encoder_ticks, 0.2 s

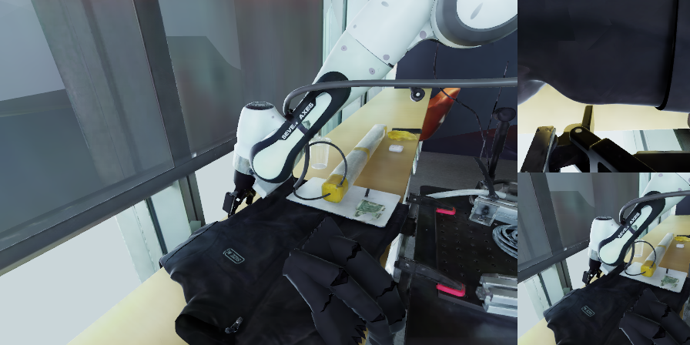R joints 6 65 1 -74 -4 157 9, 794 85 16, 30 2 -95, -1 100 1, 89. Camera 341 578 444, 54 -73 -41, -82 -56 -9
2114,2785,2054,1204,2001,3833,2150,89

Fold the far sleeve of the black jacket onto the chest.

2120,2761,2047,1150,1998,3854,2160,89
